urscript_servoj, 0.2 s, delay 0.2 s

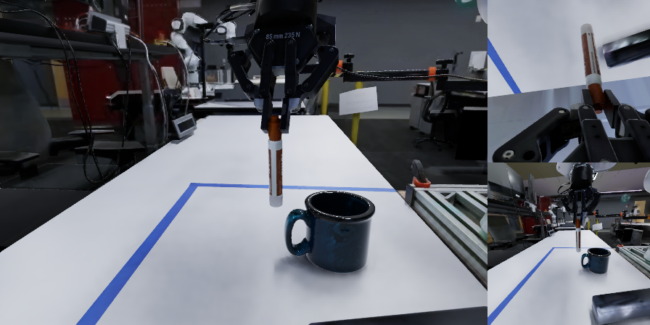R joints 36 -31 -41 -162 11 142 -88, 372 73 234, 8 45 -89, -98 20 1, 19. Camera 367 433 293, 12 -95 -29, -99 -11 -2
servoj([0.6366, -0.5473, -0.7235, -2.8295, 0.1850, 2.4704, -1.5406])
rq_move(201)

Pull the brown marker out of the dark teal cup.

servoj([1.0488, -0.2961, -1.0312, -2.6188, 0.4965, 2.4046, -1.9263])
rq_move(254)
